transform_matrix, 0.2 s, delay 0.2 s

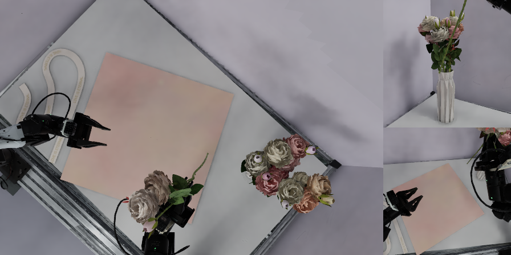R 404 -155 533, 81 13 58, -12 99 -6, 12. L 337 104 336, 46 -87 20, -88 -47 0, 40. Camera 460 -122 1350, 6 5 -100, 66 -75 0
right matrix: 0.580 -0.120 0.806 0.404 0.017 0.991 0.134 -0.155 -0.814 -0.064 0.577 0.533; gripper: 0.012
left matrix: -0.095 -0.883 0.460 0.337 0.175 -0.470 -0.865 0.104 0.980 -0.002 0.199 0.336; gripper: 0.040

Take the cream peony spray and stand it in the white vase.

right matrix: 0.616 -0.045 0.787 0.400 -0.033 0.996 0.083 -0.164 -0.787 -0.077 0.612 0.548; gripper: 0.000
left matrix: -0.075 -0.886 0.458 0.337 0.172 -0.464 -0.869 0.104 0.982 0.013 0.187 0.334
